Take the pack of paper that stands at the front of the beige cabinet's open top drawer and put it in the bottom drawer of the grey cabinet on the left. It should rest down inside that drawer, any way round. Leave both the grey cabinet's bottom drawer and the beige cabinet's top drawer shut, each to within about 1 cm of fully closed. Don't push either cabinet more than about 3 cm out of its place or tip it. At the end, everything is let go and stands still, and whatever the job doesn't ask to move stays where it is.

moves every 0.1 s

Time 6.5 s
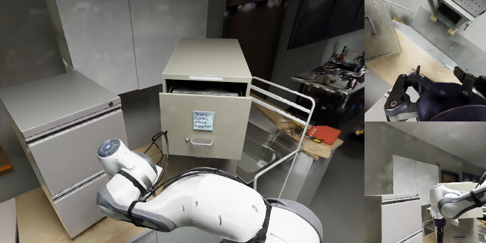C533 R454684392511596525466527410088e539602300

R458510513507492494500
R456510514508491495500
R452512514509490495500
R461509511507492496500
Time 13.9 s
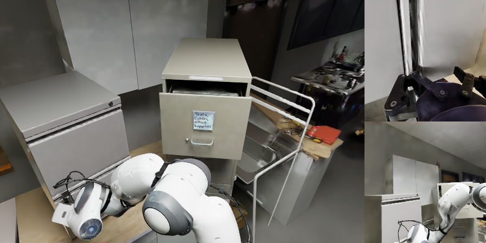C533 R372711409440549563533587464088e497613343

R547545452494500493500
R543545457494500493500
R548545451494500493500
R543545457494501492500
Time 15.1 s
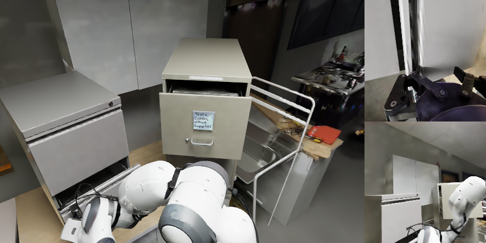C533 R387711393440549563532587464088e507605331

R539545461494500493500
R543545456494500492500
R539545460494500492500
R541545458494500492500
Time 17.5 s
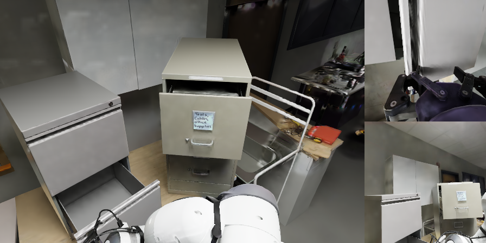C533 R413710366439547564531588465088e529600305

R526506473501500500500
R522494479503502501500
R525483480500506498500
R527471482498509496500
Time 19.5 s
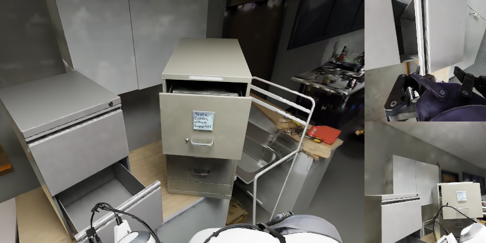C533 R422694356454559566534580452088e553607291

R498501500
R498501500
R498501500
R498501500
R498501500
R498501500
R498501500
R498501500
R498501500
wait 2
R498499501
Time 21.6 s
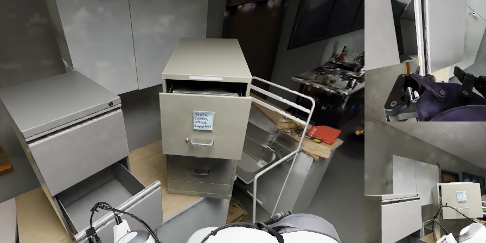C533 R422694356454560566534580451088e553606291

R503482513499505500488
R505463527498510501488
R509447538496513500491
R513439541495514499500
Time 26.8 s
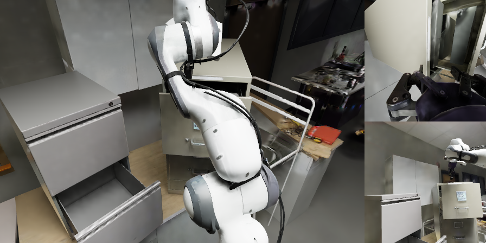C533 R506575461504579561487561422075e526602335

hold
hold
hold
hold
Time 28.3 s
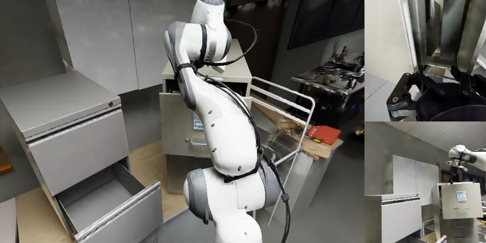C533 R505591460485590542480539410075e526603339

R497522494494499491500
R498513491496500491500
R500507487498500491500
R501503485498500491500
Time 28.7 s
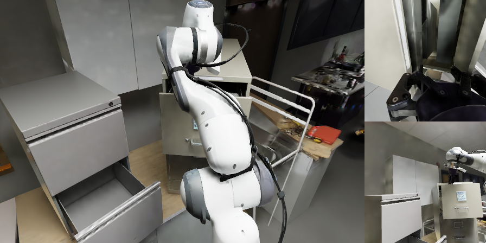C533 R503596459491592538483536408075e524604340

R501502476496501493500
R500502467494501494500
R498503457492501496500
R496504445489500497500
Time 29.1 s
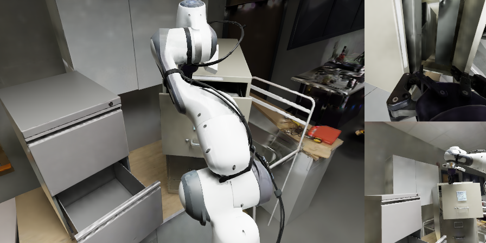C533 R503596456498593537486536408075e524604339

R495505435486500498500
R494506430485501498500
R494505428485501498500
R493505429485501498500
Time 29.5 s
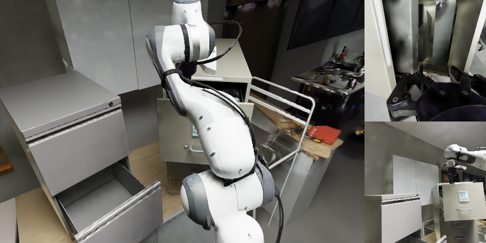C533 R502597444501596527488527404075e524603336

R494504433487501499500
R494504437488501499500
R495503444491501499500
R496504448493501500500
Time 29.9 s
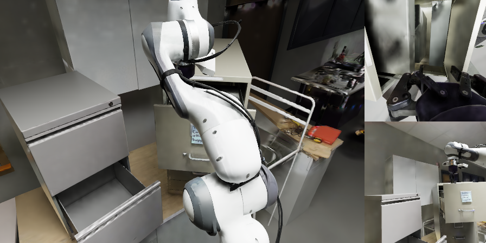C533 R500597433502598519488519403075e525602334

R502505458494501503500
R508505466494501507500
R519506478493500512500
R526506489492500518500
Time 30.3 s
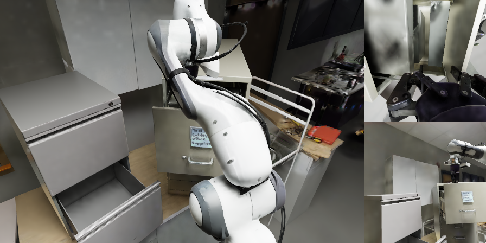C533 R502596428496599516487515402075e529601331

R523507491493500515500
R525506498494499514500
R520506503496499513500
R518506507497499513500
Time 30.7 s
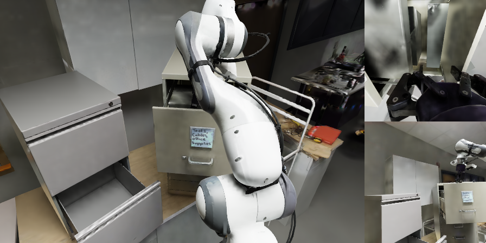C533 R509597428481598511485508401075e533601331

R514506507497499509500
R512506507498499507500
R510506508498499506500
R509505508498500506500
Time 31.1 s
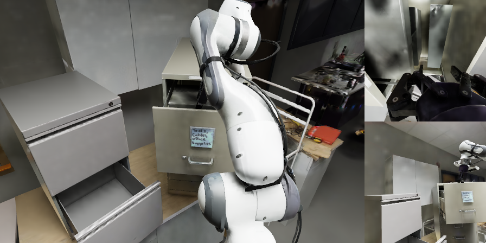C533 R513597429472595509486505401075e534602332

R510504507498500505500
R511503507498500505500
R511502507498500504500
R511502507499501504500
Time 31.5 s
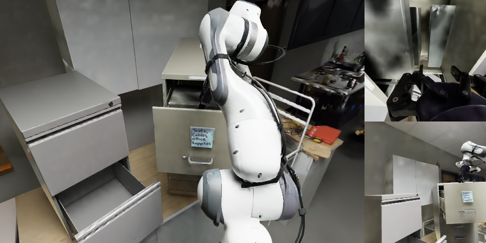C533 R515597431465594507487503401075e534602333

R509502507
R506502505
R504502503
R503502502
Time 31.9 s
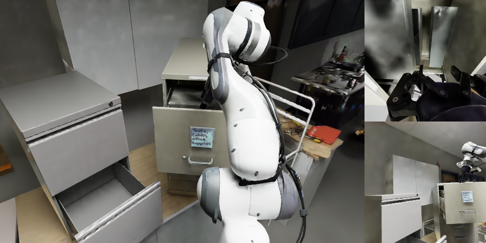C533 R516598432464593507487503401075e534602335

R503502501
R503502501
R502501501
hold
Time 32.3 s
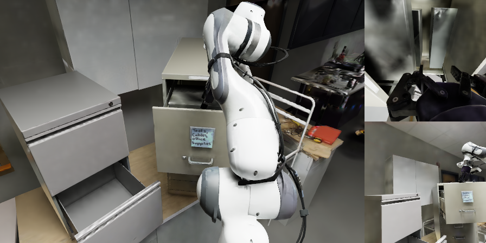C533 R517598432464593507486502401075e534602335

hold
hold
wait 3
R501515498494498497500
R502530497488496494500
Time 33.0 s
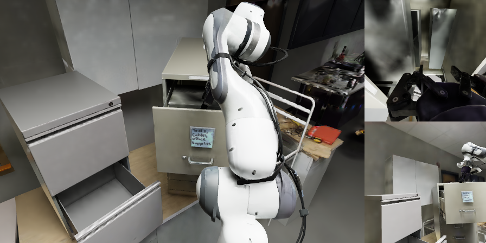C533 R517600431465594504487499401075e533603336

R502530499489496494500
R501536499488497493500
R500539494488497492500
R501530492491497493500
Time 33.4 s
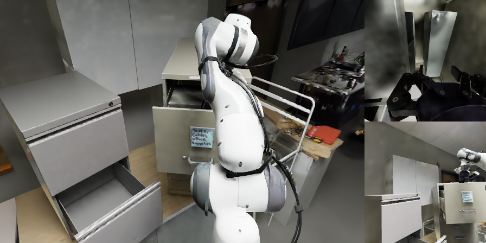C533 R517610431471595491490487401075e530604340

R502534488490497493500
R501536485489497493500
R501530486491497494500
R500530488493498495500
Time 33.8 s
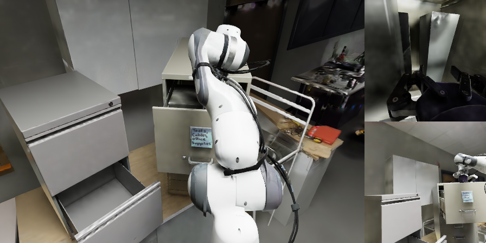C533 R517618429477596482491479403075e529604341

R500528489495498495500
R500522490497499496500
R499520492499499496500
R500520495501500496500
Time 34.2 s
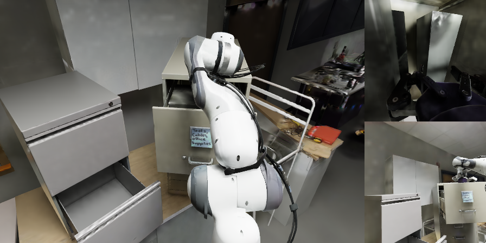C533 R517625427482595475492473404075e529604339

R499520497503500496500
R499517498503501497500
R498517499504501497500
R498516501505501497500
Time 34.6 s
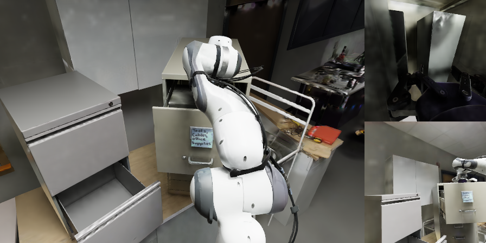C533 R518627427485596476491475404075e530603336

R499517502506501496500
R499518503507502495500
R498518503507502495500
R498516503506501496500
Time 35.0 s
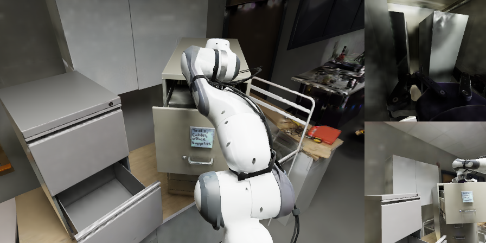C533 R518629427488597480490478403076e532602333

R497513502505501498500
R498511502504501498500
R498510502504501498500
R498509503504501498500
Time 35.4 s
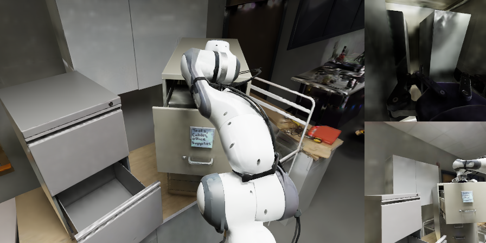C533 R518631427488598481489480403076e534601331

R498508503504501498500
R498508502503500499500
R498507500
R498505499
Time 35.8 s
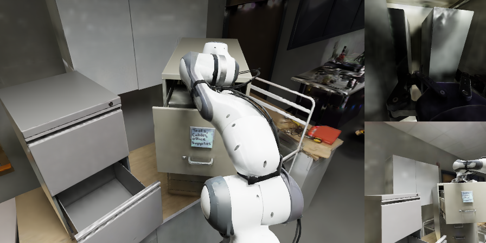C533 R518632428490598484489483402076e536601329

R499502499
hold
hold
hold
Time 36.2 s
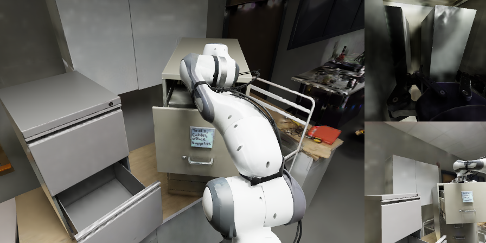C533 R518633427489598484489483402076e536601328

R501499502
R501499502
R501499502
R501499501
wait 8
R501499501500500500460
R501499501500500500460
R500499501500500500460
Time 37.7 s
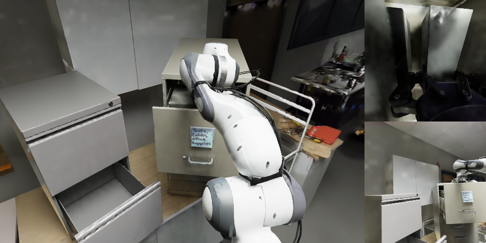C533 R518632428489598485489484402061e536601328

R500501500499500500460
R500503499499500500460
R500503499498500500460
R500503498498500500460
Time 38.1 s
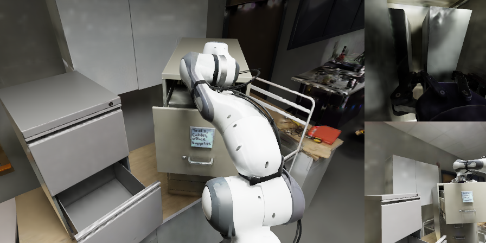C533 R518632428489598485489484402058e536601328

R500503498
R500503498
R500503498
R500503497
R500492500501500501490
R500480502504500502490
R501468505507500503490
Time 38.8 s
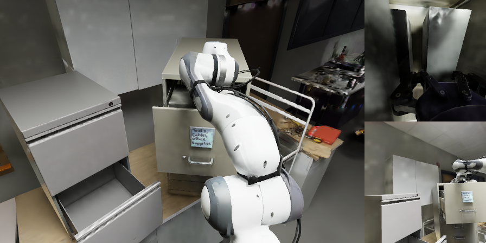C533 R518632429490598486488484402057e535601329

R501456506509501503490
R501441507511501503490
R501428508513501503490
R499419506515501503490
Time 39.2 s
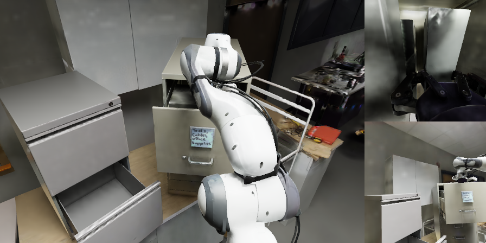C533 R520623432490599492486490401057e534601331

R498417503515500503490
R497415498518501504490
R496414494520501504490
R496412489524501505490
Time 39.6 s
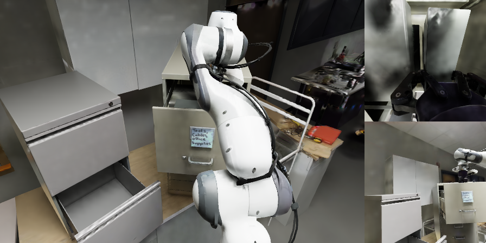C533 R520606433489599505485503401056e532602334

R496430487519501505490
R496429484521502506490
R493429483523502504490
R490424483526502502490
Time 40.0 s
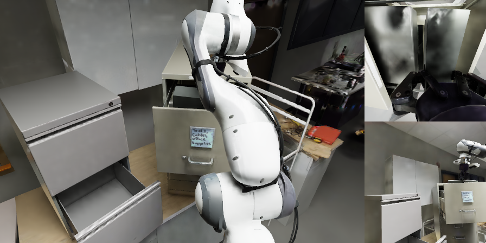C533 R519593431489598519485517403055e533601331

R482422483528500499490
R477423484529498497490
R473426485529496494490
R471429487529495493490
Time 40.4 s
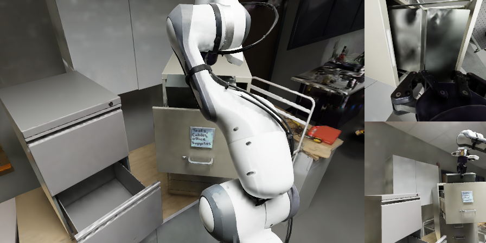C533 R513578427497593537491537407055e534601326

R479443491523496496490
R489455494517498500490
R499465496513499503490
R505468498511500504490
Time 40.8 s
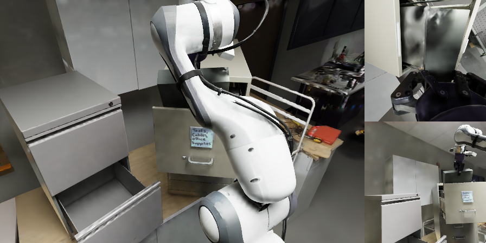C533 R508573426500590544496544410055e533600324

R505468499511500504490
R504469498511500504490
R503472497510500504490
R501479496507500503490
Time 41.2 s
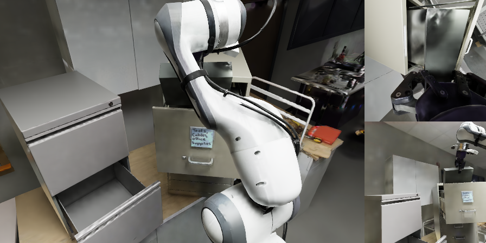C533 R510567426498586551495551414055e534600322

R498489497504500502490
R496497500
R495502504
R496504505
